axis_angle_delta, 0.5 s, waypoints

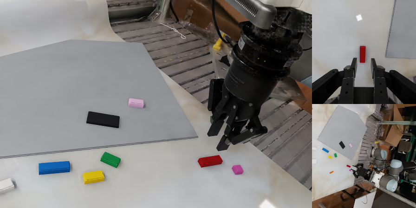R 410 155 71, -1 0 -100, -35 -94 0, 31. Camera 833 290 427, -65 -45 -61, -70 67 25

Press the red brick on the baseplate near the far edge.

position: -0.4 0.5 -0.9; rotation: 0.01 -0.09 -1.00 1.1; gripper: 3.0
